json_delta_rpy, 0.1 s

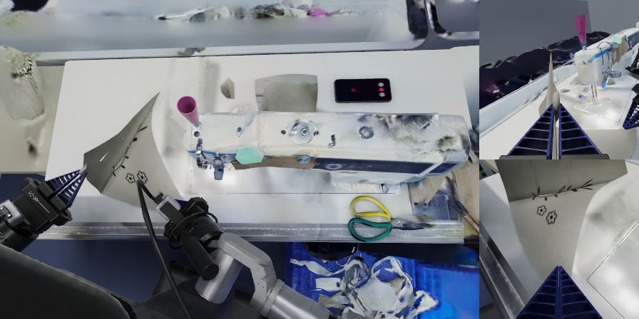R 226 112 37, 30 75 -59, 93 -37 0, 3. L 207 282 208, 89 -46 4, -43 -87 -24, 9. Camera 207 -139 861, 22 15 -96, 35 -93 -7

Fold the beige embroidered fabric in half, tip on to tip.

{"right": {"position": {"x": -0.2, "y": -15.8, "z": 1.1}, "rotation": {"roll": -0.9, "pitch": 0.4, "yaw": -2.0}, "grip": 0.05}, "left": {"position": {"x": -1.1, "y": -5.2, "z": -1.8}, "rotation": {"roll": 1.0, "pitch": 0.2, "yaw": -1.5}, "grip": 0.00}}
